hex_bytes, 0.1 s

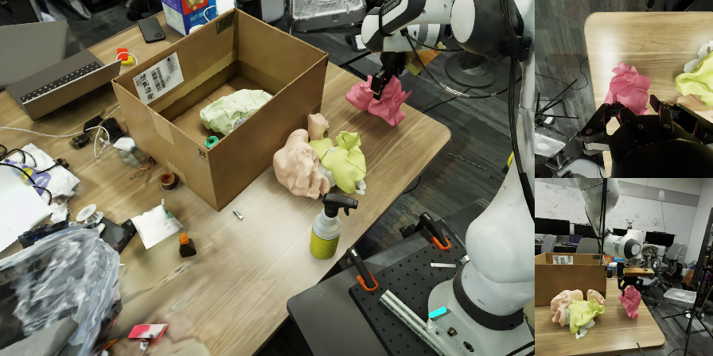R 349 821 926, 0 100 0, -69 0 -72, 58. Camera 952, 0 81 59, 100 0 0

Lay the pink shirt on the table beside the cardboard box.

80080080080080080000A
